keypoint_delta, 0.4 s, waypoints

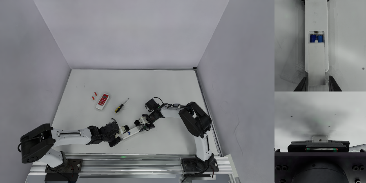R 19 947 343, -69 64 -34, 45 0 -89, 35. L -113 934 275, 43 88 21, 45 -1 -90, 33. Camera 964, 0 83 56, 100 0 0

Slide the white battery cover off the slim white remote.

R497501498520505468488505531 L501500501492502516506501487
